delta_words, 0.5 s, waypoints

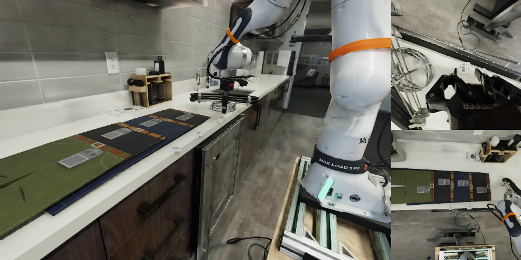R 168 280 995, 1 100 0, -20 1 -98, 58. Camera 523, 1 37 93, 100 -3 0

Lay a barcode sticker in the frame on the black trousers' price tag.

R left 2 down 40 near 2 tipaway 0 open 1
